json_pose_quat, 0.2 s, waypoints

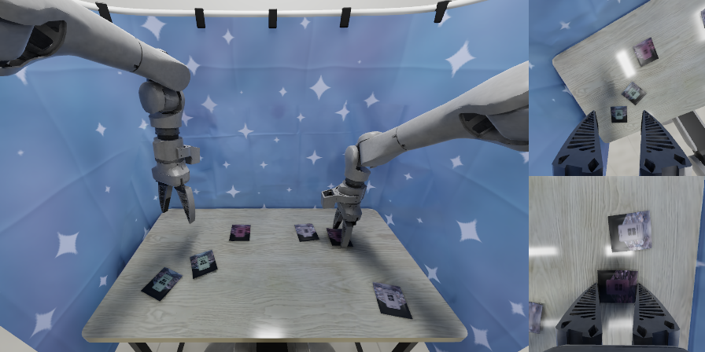R 418 -273 16, 0 0 -100, 100 -2 0, 85. L 346 290 192, -14 7 -99, -43 -90 0, 101. Base. Camera -119 23 597, 87 -1 -50, -1 -100 0
{"right": {"position": [0.418, -0.273, 0.016], "rotation": [0.000, -0.713, -0.701, 0.001], "gripper": 0.085}, "left": {"position": [0.346, 0.290, 0.192], "rotation": [0.018, -0.972, 0.222, 0.074], "gripper": 0.101}, "base": [0.000, 0.000, 0.000]}

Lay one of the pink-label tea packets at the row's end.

{"right": {"position": [0.419, -0.273, 0.016], "rotation": [-0.004, -0.714, -0.700, 0.003], "gripper": 0.084}, "left": {"position": [0.346, 0.290, 0.191], "rotation": [0.011, -0.973, 0.220, 0.076]}, "base": [-0.001, 0.000, 0.000]}
